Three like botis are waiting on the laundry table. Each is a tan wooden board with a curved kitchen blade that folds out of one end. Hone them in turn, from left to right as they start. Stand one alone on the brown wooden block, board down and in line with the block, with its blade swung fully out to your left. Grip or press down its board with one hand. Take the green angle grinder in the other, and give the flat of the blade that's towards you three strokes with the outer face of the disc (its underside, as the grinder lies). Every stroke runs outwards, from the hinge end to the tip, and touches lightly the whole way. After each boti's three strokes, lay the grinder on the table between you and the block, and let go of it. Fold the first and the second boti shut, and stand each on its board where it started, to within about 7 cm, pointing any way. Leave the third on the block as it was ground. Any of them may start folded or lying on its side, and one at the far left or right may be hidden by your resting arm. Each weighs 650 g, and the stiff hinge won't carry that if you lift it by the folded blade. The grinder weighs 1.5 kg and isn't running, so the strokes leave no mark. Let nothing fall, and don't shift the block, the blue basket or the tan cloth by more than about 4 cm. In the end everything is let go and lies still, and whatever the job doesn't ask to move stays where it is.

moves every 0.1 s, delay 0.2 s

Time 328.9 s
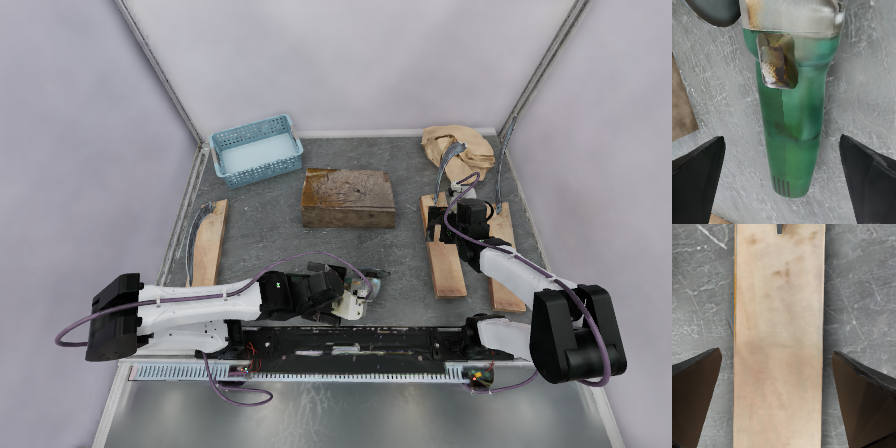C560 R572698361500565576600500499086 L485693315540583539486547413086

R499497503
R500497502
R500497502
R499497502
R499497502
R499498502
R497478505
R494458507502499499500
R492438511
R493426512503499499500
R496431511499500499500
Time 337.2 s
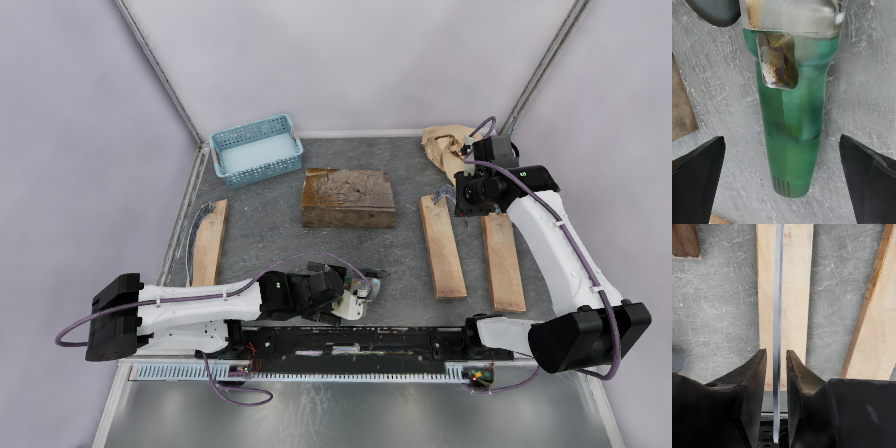C560 R570662353500587550600499500015 L485693315540583539486547413086

hold
hold
R500502500
hold
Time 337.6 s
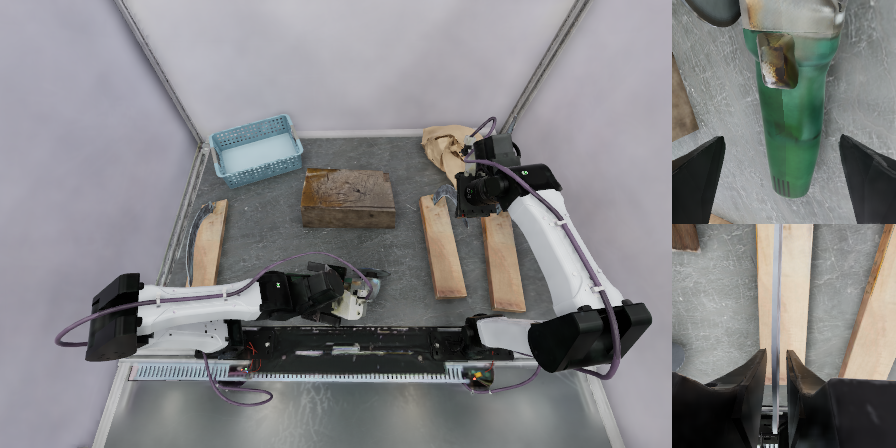C560 R571661352500588548600500500015 L485693315540583539486547413086

hold
hold
R500500501500500500485
R500500501500500500485
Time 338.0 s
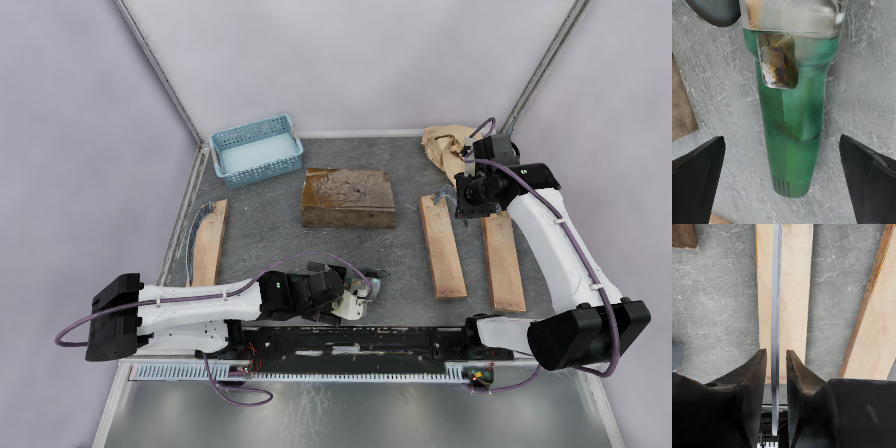C560 R571662352500588547600500500015 L485693315540583539486547413086

R500500501500500500492
hold
hold
hold
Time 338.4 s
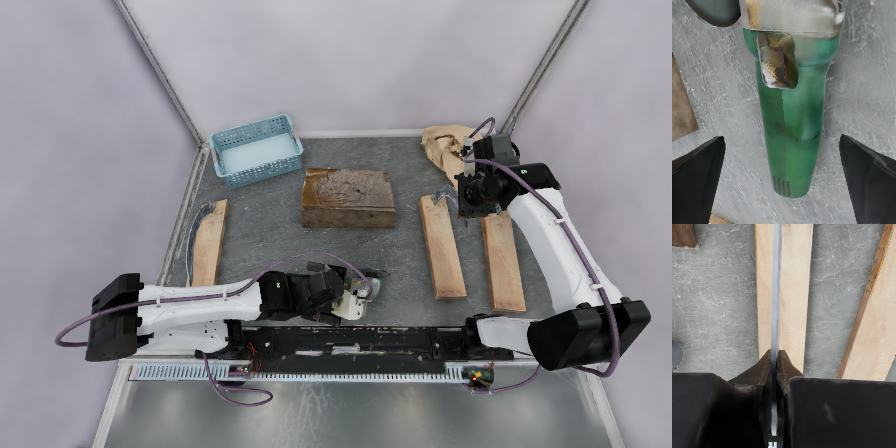C560 R571662352500588547600499501003 L485693315540583539486547413086

R501508492498500500499
R501516483496500500499
R501525480499501500499
R501533476503501500498
R501540473505501500499
R501544473505501500499
R501549473504501500499
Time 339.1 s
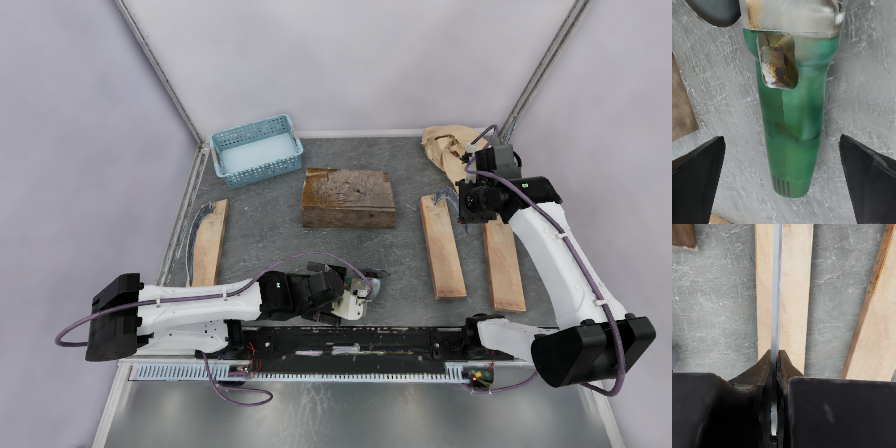C560 R571666347500583556600500501003 L485693315540583539486547413086

R501552474504502500498
R501554476504502500498
R501553480505502500498
R501552484506502500498
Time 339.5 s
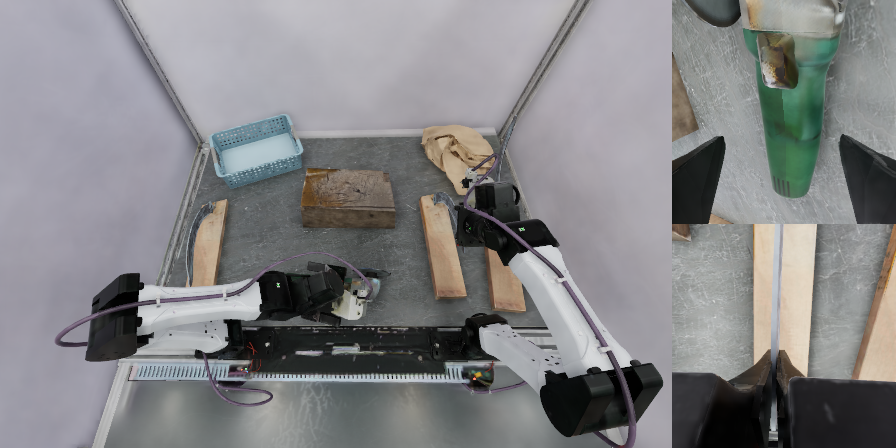C560 R571675341499578563600500501003 L485693315540583539486547413086

R501552487507502500499
R501553487505502500498
R501551488505502500499
R501541491503501499499
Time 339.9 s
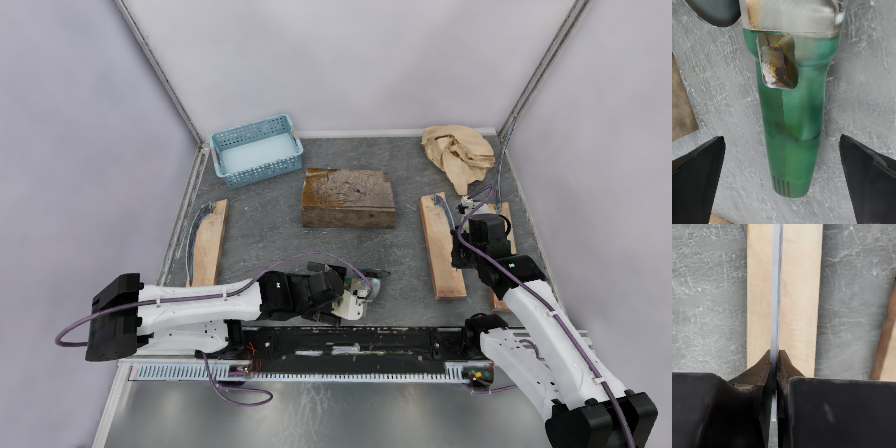C560 R571689335499573568600500501003 L485693315540583539486547413086

R501528494
R502527493
R502512493496501500533
R502497492496501500533
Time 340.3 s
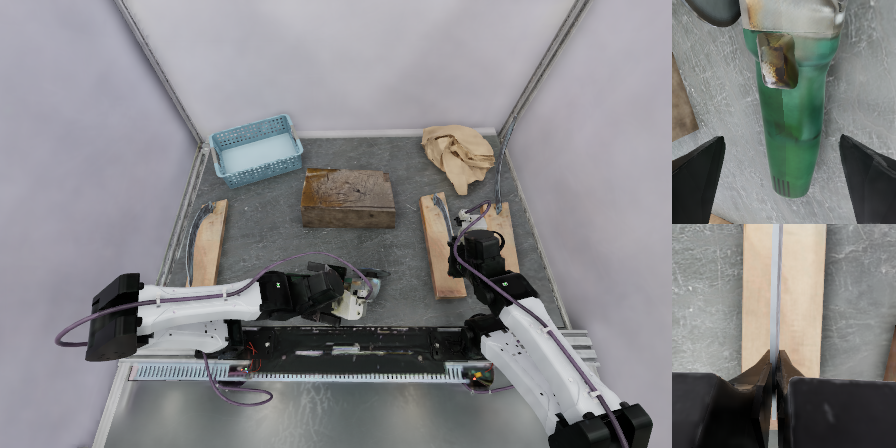C560 R571692334499569573600499501003 L485693315540583539486547413086

R502476492496501499528
R501454495
R500459498
R502482496
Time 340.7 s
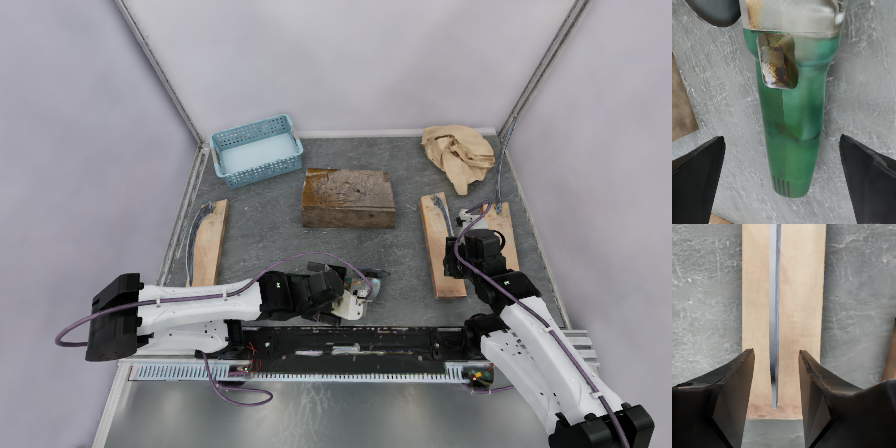C560 R570686334499570571600500500035 L485693315540583539486547413086

R504507491495500497500
R504512491494500497500
R503509494497500498500
R502507496
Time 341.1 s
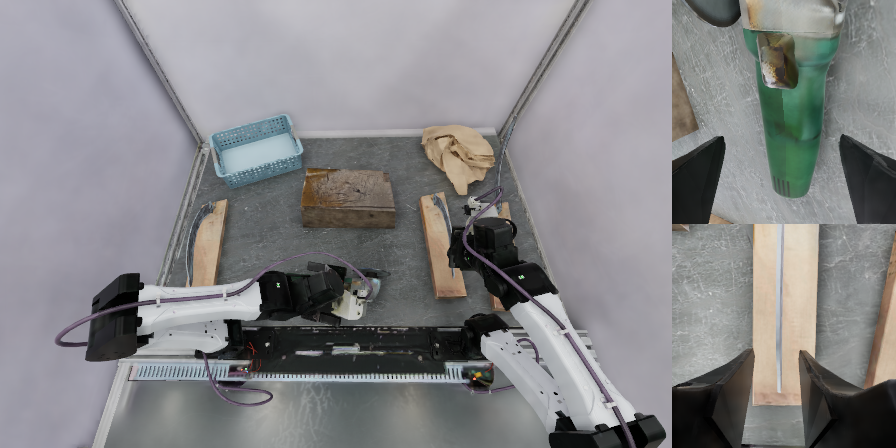C560 R570680334499570571600501500035 L485693315540583539486547413086

R502506497
R502505498
R502505498
R501505498
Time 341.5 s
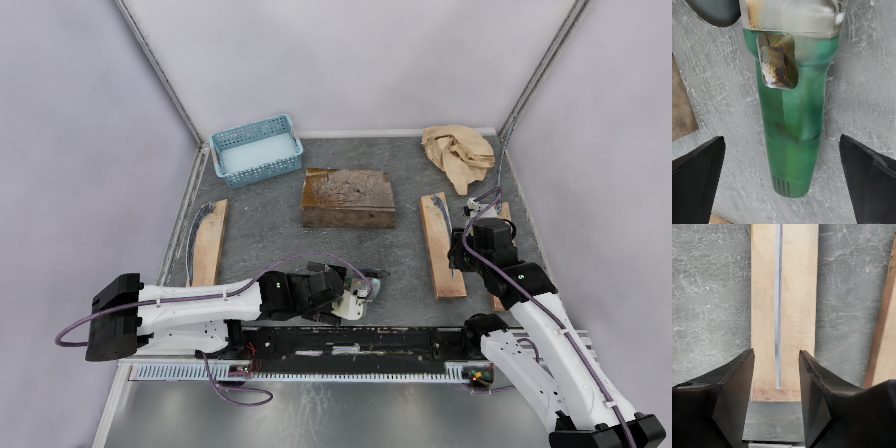C560 R571680333500571570600501500035 L485693315540583539486547413086

R501504499
hold
hold
hold
